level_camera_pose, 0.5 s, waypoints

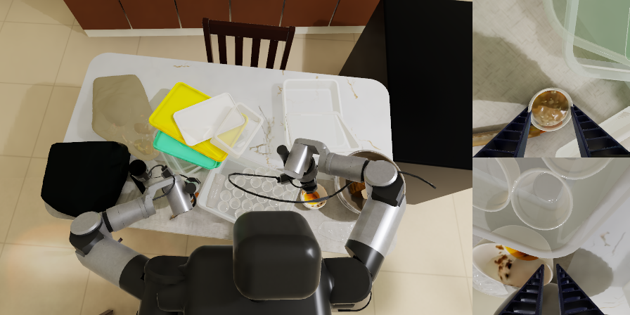R 311 1159 282, 32 94 -11, -2 12 99, 19. L -192 1182 266, -4 95 31, 74 -18 65, 53. Camera 1204, 0 95 32, 100 0 0
R578790320532594489498512599019 L452796317496595531574482565053

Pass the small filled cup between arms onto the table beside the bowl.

R578790321532594489498512599020 L452795316496595531574482565051
